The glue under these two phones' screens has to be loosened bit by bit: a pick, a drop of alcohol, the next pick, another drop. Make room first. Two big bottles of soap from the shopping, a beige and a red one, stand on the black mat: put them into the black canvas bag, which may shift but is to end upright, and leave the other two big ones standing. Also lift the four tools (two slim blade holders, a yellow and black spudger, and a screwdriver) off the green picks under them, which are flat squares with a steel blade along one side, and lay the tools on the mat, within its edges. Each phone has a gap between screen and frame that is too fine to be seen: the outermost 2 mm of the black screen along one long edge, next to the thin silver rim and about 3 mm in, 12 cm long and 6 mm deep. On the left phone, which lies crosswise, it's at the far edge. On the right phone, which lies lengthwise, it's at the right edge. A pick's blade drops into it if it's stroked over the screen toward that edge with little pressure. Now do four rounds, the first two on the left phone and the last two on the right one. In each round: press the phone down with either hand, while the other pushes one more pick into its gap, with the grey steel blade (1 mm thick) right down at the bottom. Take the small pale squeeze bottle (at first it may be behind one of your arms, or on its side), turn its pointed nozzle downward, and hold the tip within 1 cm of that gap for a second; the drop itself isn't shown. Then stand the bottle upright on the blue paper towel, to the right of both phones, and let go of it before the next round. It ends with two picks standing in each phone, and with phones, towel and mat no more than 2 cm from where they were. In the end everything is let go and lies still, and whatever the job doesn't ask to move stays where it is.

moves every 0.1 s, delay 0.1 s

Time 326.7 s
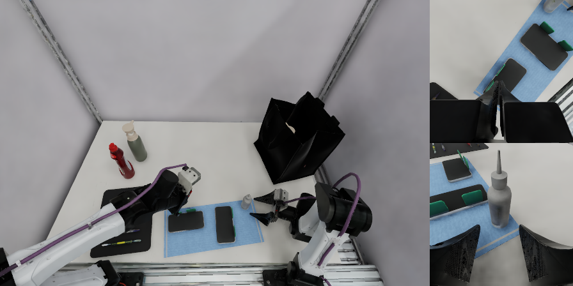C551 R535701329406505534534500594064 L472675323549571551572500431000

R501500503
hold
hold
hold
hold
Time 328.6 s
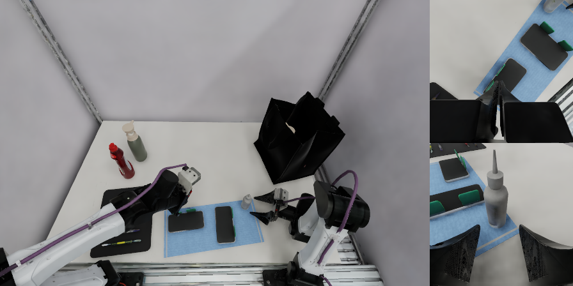C551 R536701330407504536536499593064 L472675323549571551572500431000

R487505504499498498500
R486506505
R487507507498499498500
R491506509
R492503511
R492502512501501498500
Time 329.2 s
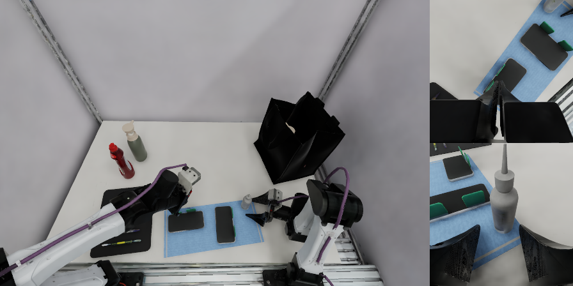C551 R531704329406507532532502595064 L472675323549571551572500431000

R493502513
R493500514502501497500
R494500514502501498500
R496500512
R498499511
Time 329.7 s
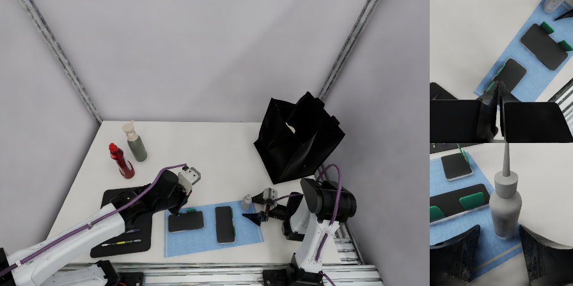C551 R528705330405509531531502595064 L472675323549571551572500431000

R500499510
R500499509
R500499509
R500499509
R499498508
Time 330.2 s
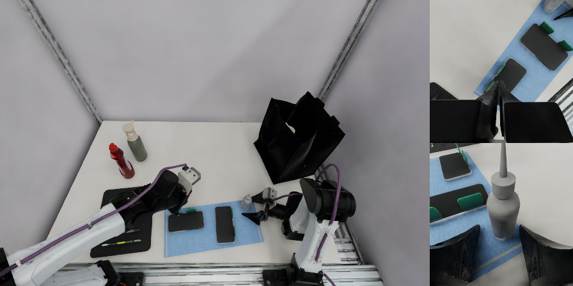C551 R528705331406509532532502595064 L472675323549571551572500431000

R499498505
R499499502
hold
hold
hold
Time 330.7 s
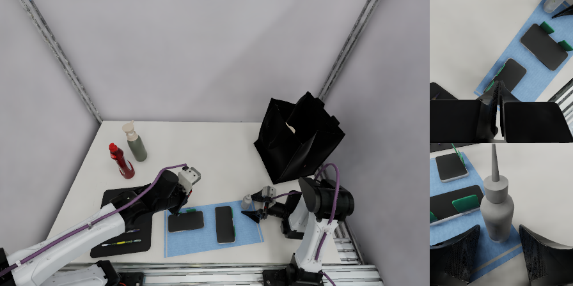C551 R527705332406509532533501595064 L472675323549571551572500431000

hold
R500500500500500500460
R500500500500500500460
R500500500500500500460
R500500500500500500468
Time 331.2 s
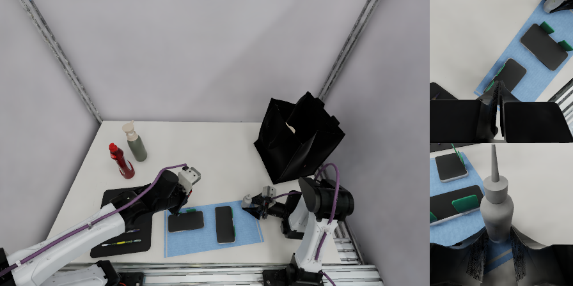C551 R527705332406509532533501595033 L472675323549571551572500431000

R500500500500500500468
R500500500500500500468
R500491500
R500482501
R499473501497501500490
R498468501493502501490
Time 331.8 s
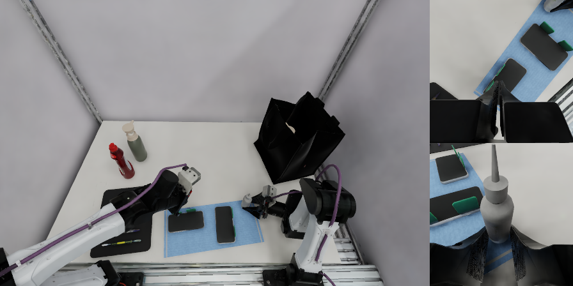C551 R527703333406509533533500594033 L472675323549571551572500431000

R495472497486503502490
R494478495479504503490
R493483493473506504490
R493484492470507504490
R492485491468508505490
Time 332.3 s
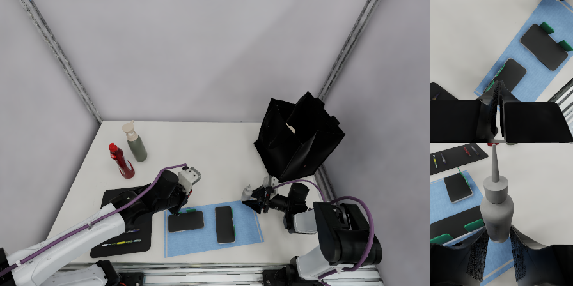C551 R525690333407511535536509593033 L472675323549571551572500431000

R492487490466509505490
R491489489465509505490
R492490490465510504490
R492490491465510504490
R492491491466510504490
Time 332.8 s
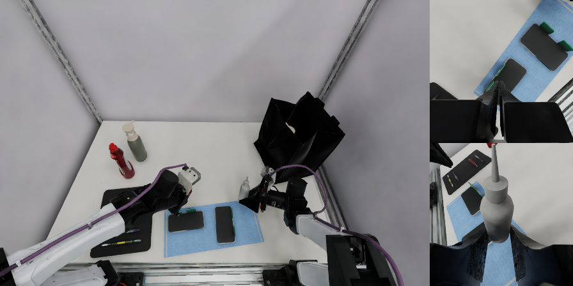C551 R521683330409520537542540581033 L472675323549571551572500431000

R492492491466510504490
R492492491467510503490
R492491492468510503490
R492490492469510503490
R491490491469510503490
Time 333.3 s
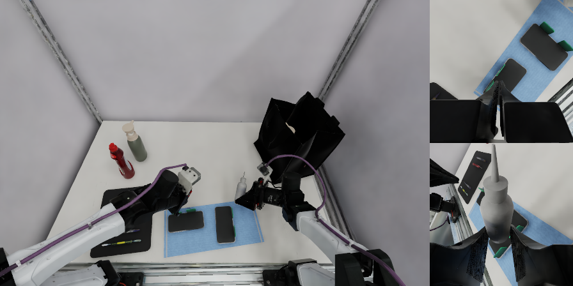C551 R517680328413532537548567557033 L472675323549571551572500431000

R491490490469510503490
R491488490470509503490
R492487490471509503490
R492487490471509503490
R492488490471509503490
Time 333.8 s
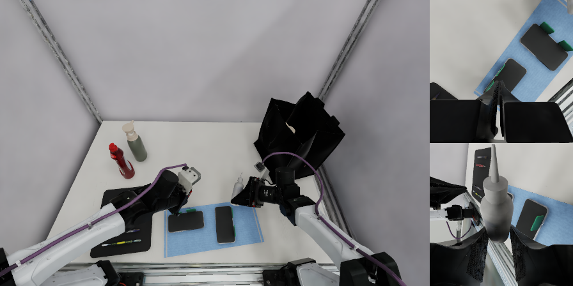C551 R514677325416543532551583524033 L472675323549571551572500431000

R492488489470509502490
R492489489470510502490
R491490489470510502490
R491492489469510502490
R492493489469509502490
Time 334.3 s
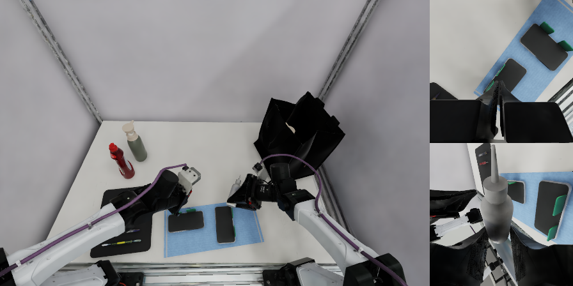C551 R510673321418551525551586491033 L472675323549571551572500431000

R492492490469509502490
R492491489469509502490
R491491488469509503490
R491490487469509503490
R491490487469509503490
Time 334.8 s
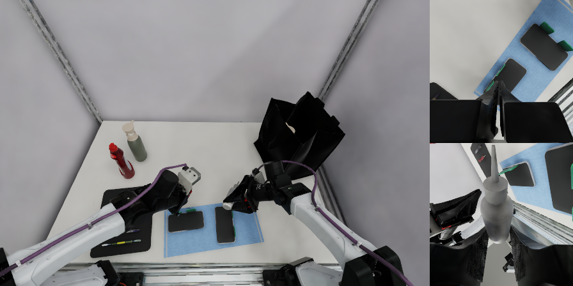C551 R507671318420558515547577457033 L472675323549571551572500431000

R491490487469508503490
R491489487469508503490
R491490487469508503490
R491490486468508504490
R490491486468507505490
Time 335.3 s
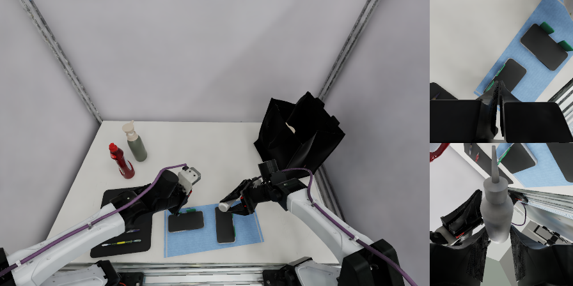C551 R504670315421561505541558430033 L472675323549571551572500431000

R490492486468507505490
R490495487468507505490
R490497488468507505490
R490502488468508505490
R490507488467508505490
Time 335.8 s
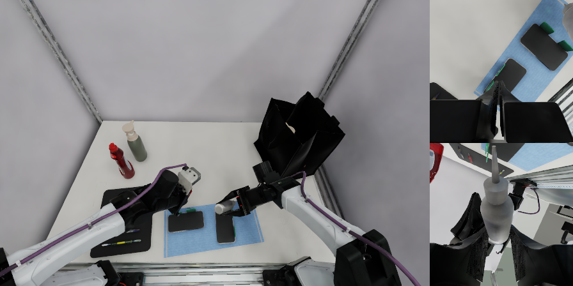C551 R500670313421561493532531411033 L472675323549571551572500431000

R492512487473506504490
R495515488478504504490
R497513490485502504490
R498509492489501505490
R498507492491500505490
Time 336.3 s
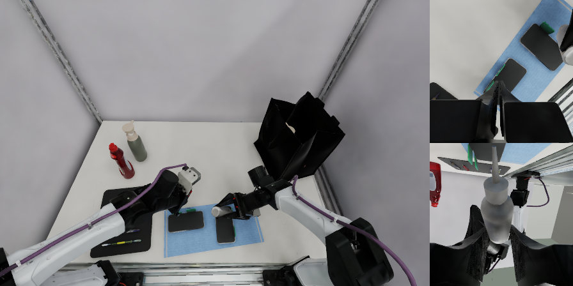C551 R498676311420558484525508404033 L472675323549571551572500431000

R498507491491500505490
R498507491491500504490
R499507490491500504490
R499505490493500504490
R500502490494499504490
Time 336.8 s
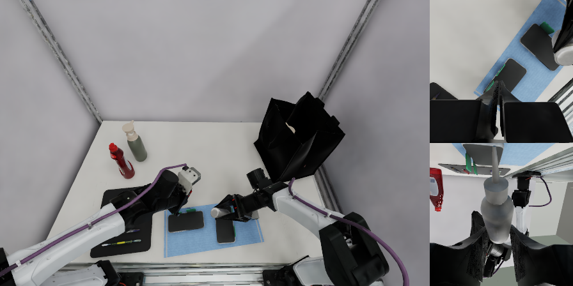C551 R497679311419557483523503403033 L472675323549571551572500431000

R500500491495499504490
R500498491495498504490
R500498491495498504490
R500499491495498503490
R501499492495499503490
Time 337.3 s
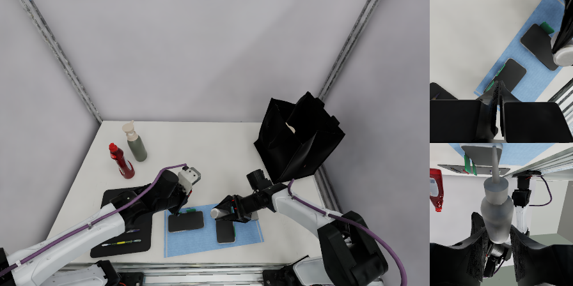C551 R497680310419555482523502403033 L472675323549571551572500431000

R501500493496499502490
R501500495
R500500498
hold
hold
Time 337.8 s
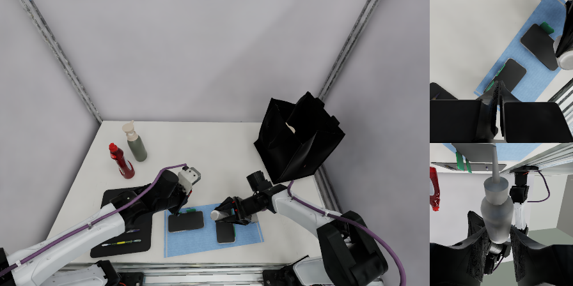C551 R497679309417552479524500403033 L472675323549571551572500431000

hold
R500506500
R500512500
R500516500
R499515501
R498511503503500500490
R498505505505500501490
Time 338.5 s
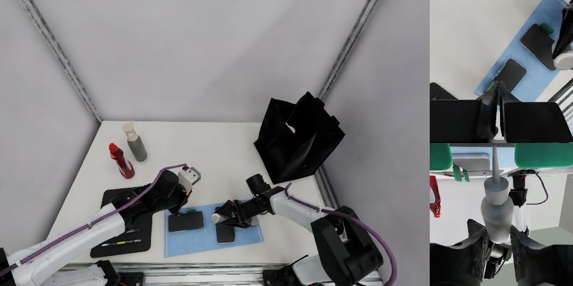C551 R498684307418553477524495403033 L472675323549571551572500431000

R498505505505500501490
R498507504504500501490
R498509503504500500490
R498508503503500500490
R498505504504500500490
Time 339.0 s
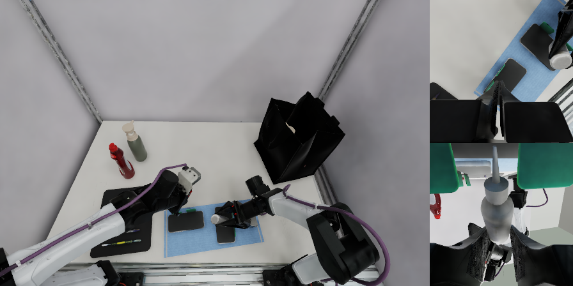C551 R498687307418553477524496403033 L472675323549571551572500431000

R498502504504501501490
R498501504504501500490
R499501503503501500490
R498499504503500500490
R499499504504500500490
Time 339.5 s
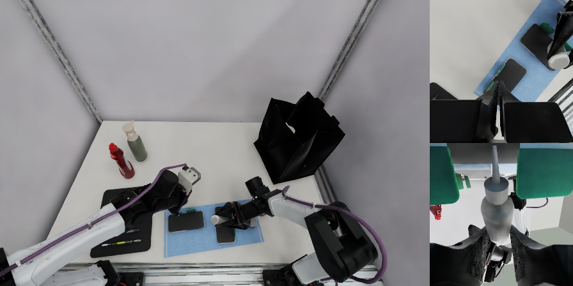C551 R497688307418553478524496403033 L472675323549571551572500431000

R499499504503500500490
R499499503503500500490
R499500503
R499500502
hold
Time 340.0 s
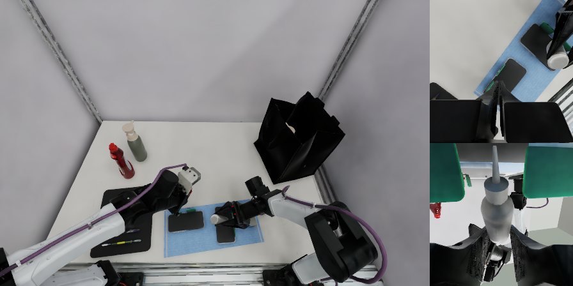C551 R497688308418552479524498403033 L472675323549571551572500431000

hold
hold
hold
hold
hold
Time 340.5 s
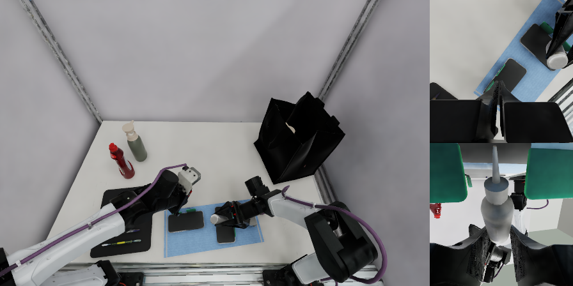C551 R497688308418553479524499403033 L472675323549571551572500431000

hold
hold
hold
hold
hold
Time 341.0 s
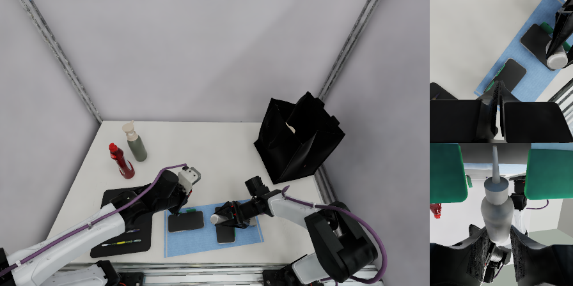C551 R497688308418553479524499403033 L472675323549571551572500431000

hold
hold
hold
hold
hold
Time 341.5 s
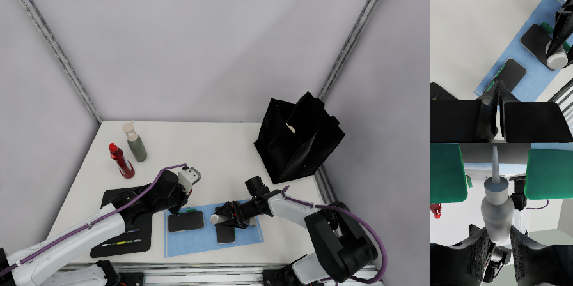C551 R497688308418553479524499403033 L472675323549571551572500431000

R500484501
R500470502
R502453503506499500490
R504444502511497500490
R509455500516496499490
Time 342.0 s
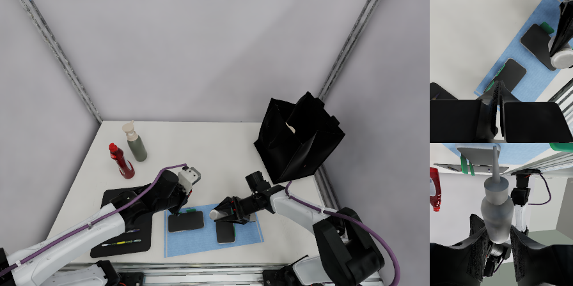C551 R496679310417553482524504403033 L472675323549571551572500431000

R512469499519494498490
R514485499521494497490
R515492502523494497490
R515493505526494498490
R514493507528493498490
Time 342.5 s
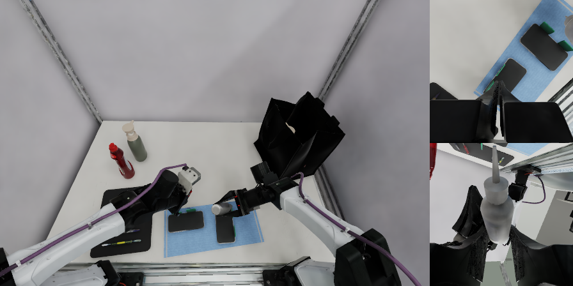C551 R498667311417555489531528409033 L472675323549571551572500431000

R513495508530492498490
R513497509530492498490
R514500510531493499490
R514502511532493499490
R513504512533493499490
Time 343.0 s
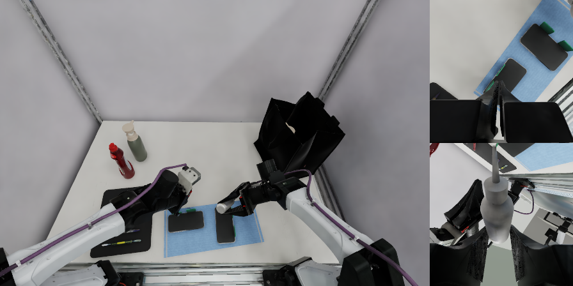C551 R502665313418557499538554425033 L472675323549571551572500431000

R513509511533492499490
R513514510532492499490
R514516510532492499490
R514515511533492499490
R514513511534492499490
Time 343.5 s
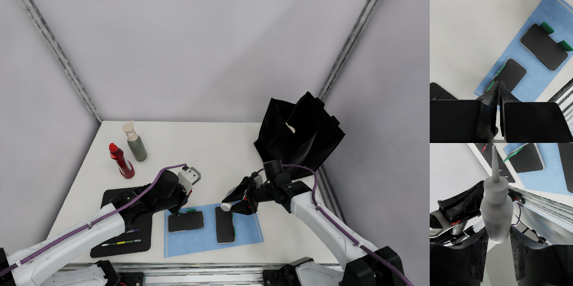C551 R506667316416554510543576451033 L472675323549571551572500431000

R513511511535492499490
R513511511535492499490
R513510510535492499490
R513510510535491499490
R512509510535491499490
